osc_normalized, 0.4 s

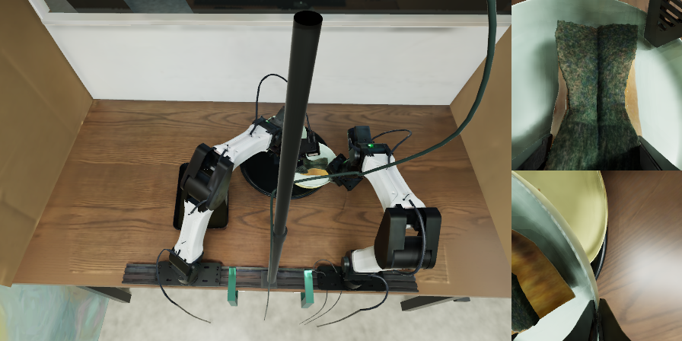R 289 -201 138, 24 24 -94, -66 -67 -34, 3. L 339 -113 140, -5 -66 -75, -100 2 6, 49. Camera -196 32 959, 53 2 -85, 3 -100 0

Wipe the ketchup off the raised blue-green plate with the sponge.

[0.003, -0.001, -0.003, -0.017, 0.015, -0.004, 1.00, 0.014, 0.307, 0.206, -0.006, -0.012, -0.003, 0.07]
